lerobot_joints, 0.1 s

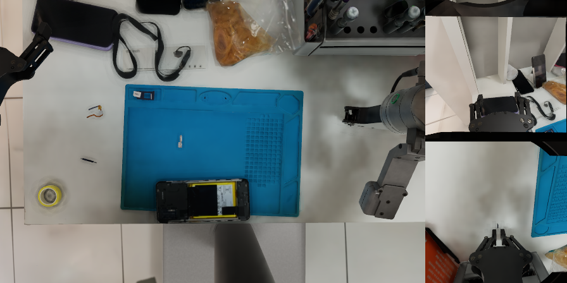R joints 91 39 -129 -102 -20 -12 50, 336 -181 29, 0 0 -100, 14 99 0, 10. L joints 19 15 -23 -110 -15 23 -32, 463 326 160, 92 -26 -29, -26 -96 4, 72. Camera 306 60 618, -1 1 -100, -1 -100 -1
{"right_j1.pos": 91.3, "right_j2.pos": 39.3, "right_j3.pos": -129.5, "right_j4.pos": -102.4, "right_j5.pos": -19.9, "right_j6.pos": -12.0, "right_j7.pos": 49.7, "right_grip.pos": 14, "left_j1.pos": 19.1, "left_j2.pos": 15.4, "left_j3.pos": -22.9, "left_j4.pos": -110.3, "left_j5.pos": -14.9, "left_j6.pos": 23.1, "left_j7.pos": -32.0, "left_grip.pos": 100}

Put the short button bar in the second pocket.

{"right_j1.pos": 90.7, "right_j2.pos": 39.0, "right_j3.pos": -129.6, "right_j4.pos": -101.9, "right_j5.pos": -20.3, "right_j6.pos": -11.9, "right_j7.pos": 49.2, "right_grip.pos": 14, "left_j1.pos": 19.1, "left_j2.pos": 15.4, "left_j3.pos": -22.9, "left_j4.pos": -110.3, "left_j5.pos": -14.9, "left_j6.pos": 23.1, "left_j7.pos": -32.0, "left_grip.pos": 100}
